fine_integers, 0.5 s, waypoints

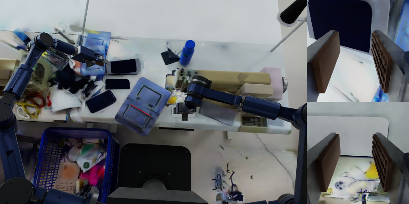R 395 -117 76, 10 0 -100, -5 100 -1, 31. L 643 314 86, 10 -57 -82, -13 81 -57, 29. Camera 144 20 1174, 26 1 -97, 5 -100 0
39511,-11669,7616,-751,30410,-50,3066,64292,31372,8556,-2416,29367,-9256,2927

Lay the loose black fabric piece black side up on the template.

41231,-7313,3625,-809,31060,-74,3172,64296,31364,8561,-2418,29358,-9227,3026
